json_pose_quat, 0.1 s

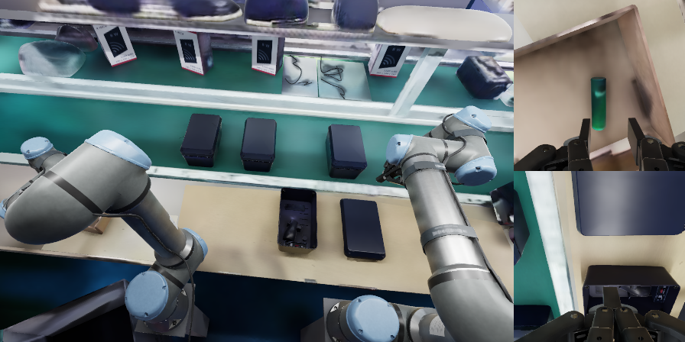R 411 -370 279, 0 37 -93, -100 0 0, 0. L 299 715 89, -12 6 -99, -89 44 14, 36. Camera -117 6 1022, 57 4 -82, 9 -100 2
{"right": {"position": [0.411, -0.370, 0.279], "rotation": [0.133, -0.694, 0.695, 0.135], "gripper": 0.000}, "left": {"position": [0.299, 0.715, 0.089], "rotation": [0.035, 0.524, -0.849, -0.058], "gripper": 0.036}}

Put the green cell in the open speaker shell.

{"left": {"position": [0.299, 0.714, 0.071], "rotation": [0.036, 0.525, -0.848, -0.057]}}
